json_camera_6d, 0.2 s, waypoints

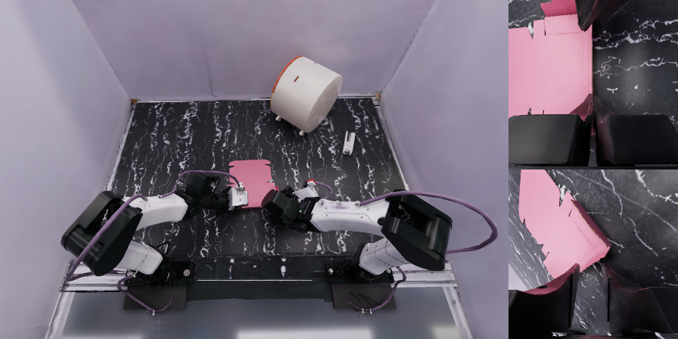R 64 124 876, -10 -17 98, 60 77 20, 34. L -52 132 882, 81 19 55, 5 92 -39, 1. Camera 856, 0 -51 -86
{"right": {"position": [0.064, 0.124, 0.876], "rotation": [0.791, -0.611, -0.024, 0.603, 0.773, 0.196], "gripper": 0.034}, "left": {"position": [-0.052, 0.132, 0.882], "rotation": [0.580, -0.344, -0.738, 0.053, 0.920, -0.387], "gripper": 0.001}}

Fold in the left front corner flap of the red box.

{"right": {"position": [0.072, 0.128, 0.878], "rotation": [0.791, -0.609, -0.057, 0.607, 0.771, 0.192], "gripper": 0.034}, "left": {"position": [-0.052, 0.134, 0.882], "rotation": [0.585, -0.349, -0.732, 0.051, 0.917, -0.396], "gripper": 0.000}}
